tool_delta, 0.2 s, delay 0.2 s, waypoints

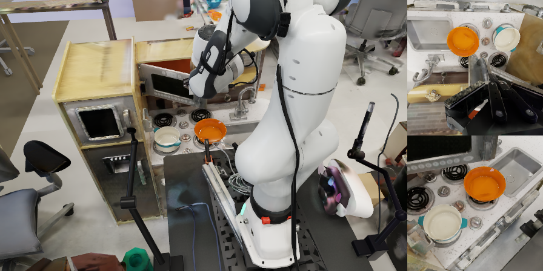R -23 732 906, -12 93 36, -98 -5 -20, 1. Camera 1169, 0 74 67, 100 0 0

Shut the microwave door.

R434464536495499496501
